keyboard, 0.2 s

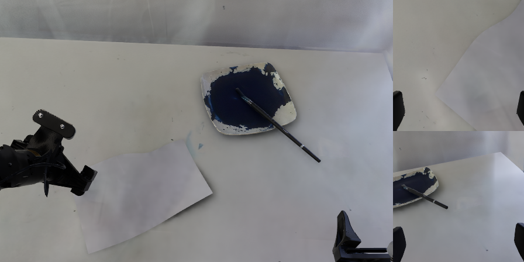R 312 563 170, 9 28 96, 98 13 -13, 100. L -260 583 302, 11 87 49, 88 15 -46, 100. Camera 711, 0 84 55, 100 0 0

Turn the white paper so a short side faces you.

L> d1 f3 w4 k1 e1
